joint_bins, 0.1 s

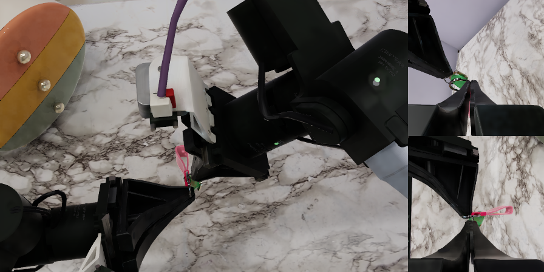R joints 32 108 115 -67 -43 -44, 308 0 261, -6 77 -63, 100 1 -8, 2. L joints -26 83 39 42 63 53, 286 20 223, 3 -100 -2, -64 0 -77, 3. Camera 142 0 754, 38 -2 -92, -10 -99 -2

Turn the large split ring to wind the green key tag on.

126 124 118 139 121 129 0 127 129 123 138 123 133 0
